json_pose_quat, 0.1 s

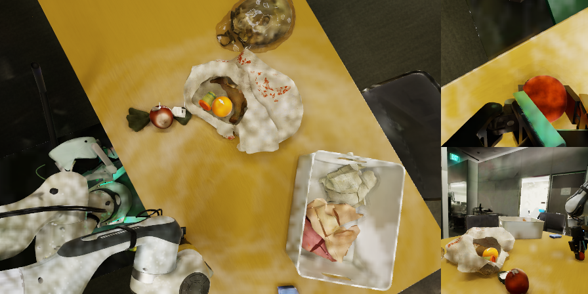R 218 -210 23, -24 9 -97, 36 93 -1, 41. Camera 444 -5 886, 3 6 -100, 94 -35 1
{"arm": {"position": [0.218, -0.210, 0.023], "rotation": [0.127, -0.182, -0.975, -0.020], "gripper": 0.041}}

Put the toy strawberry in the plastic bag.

{"arm": {"position": [0.232, -0.184, 0.077], "rotation": [0.113, -0.148, -0.982, -0.027], "gripper": 0.001}}
